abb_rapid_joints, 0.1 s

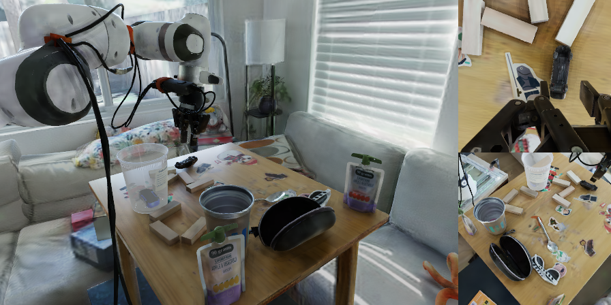R joints 26 38 -10 -57 8 84 13, 639 245 86, -19 -2 -98, -9 100 0, 40. Camera 128 -458 398, 64 66 -38, 71 -70 -3
MoveAbsJ [25.9,37.7,-10.2,-57.0,8.5,83.9,12.7], vmax, fine, tool0;
g_MoveTo 39.6;

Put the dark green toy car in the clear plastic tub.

MoveAbsJ [24.9,43.4,-10.2,-47.8,9.6,81.4,17.1], vmax, fine, tool0;
g_MoveTo 40.1;
